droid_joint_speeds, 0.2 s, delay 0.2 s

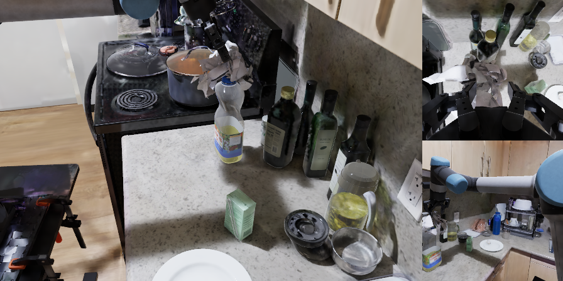R joints -173 -75 75 -116 -102 4, 685 167 354, 45 -15 -88, -3 -99 15, 53. Camera 578 -691 719, 7 80 -60, 100 -9 0

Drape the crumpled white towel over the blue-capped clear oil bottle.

[-0.02, -0.01, 0.00, 0.00, 0.01, -0.02, 0.37]
